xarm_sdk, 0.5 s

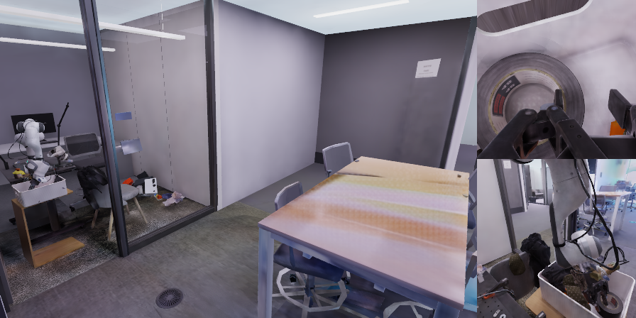R 479 -186 93, -16 -53 -83, -97 26 2, 51. Camera 3587 -564 1122, -65 71 -27, 74 67 0
arm.set_servo_cartesian([479.0, -185.8, 92.9, 178.4, -33.8, -104.2])
arm.set_gripper_position(494)

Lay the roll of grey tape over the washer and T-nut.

arm.set_servo_cartesian([490.5, -190.2, 68.2, 179.6, -34.2, -103.4])
arm.set_gripper_position(103)
